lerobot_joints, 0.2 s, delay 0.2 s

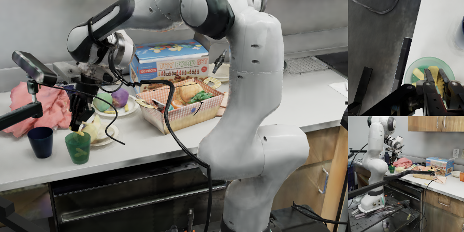R joints 0 9 33 -124 25 133 90, 450 372 324, -14 39 -91, 96 29 -2, 12. Camera -766 389 1016, 84 -23 -49, -26 -97 0
{"j1.pos": 0.2, "j2.pos": 8.7, "j3.pos": 32.7, "j4.pos": -123.5, "j5.pos": 24.9, "j6.pos": 133.3, "j7.pos": 89.5, "grip.pos": 13}

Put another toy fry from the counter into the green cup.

{"j1.pos": 0.7, "j2.pos": 12.2, "j3.pos": 32.7, "j4.pos": -125.1, "j5.pos": 23.8, "j6.pos": 138.5, "j7.pos": 87.6, "grip.pos": 0}
